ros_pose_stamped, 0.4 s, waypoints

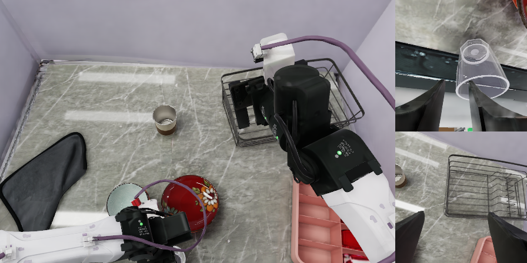R 364 -168 359, 90 16 -40, 26 -94 22, 87. L 60 41 63, 2 -5 -100, 34 -94 6, 35. Camera 4 -38 827, 49 0 -87, 3 -100 2
right_pose: {position: {x: 0.3636, y: -0.1678, z: 0.3592}, orientation: {x: 0.817, y: 0.173, z: 0.549, w: 0.020}}
right_gripper: {position: 0.0868}
left_pose: {position: {x: 0.0600, y: 0.0407, z: 0.0626}, orientation: {x: 0.985, y: 0.171, z: 0.006, w: 0.027}}
left_gripper: {position: 0.0351}

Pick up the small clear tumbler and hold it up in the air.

right_pose: {position: {x: 0.3636, y: -0.1678, z: 0.3593}, orientation: {x: 0.817, y: 0.172, z: 0.549, w: 0.020}}
left_pose: {position: {x: 0.0602, y: 0.0392, z: 0.0627}, orientation: {x: 0.985, y: 0.171, z: 0.006, w: 0.031}}
left_gripper: {position: 0.0298}
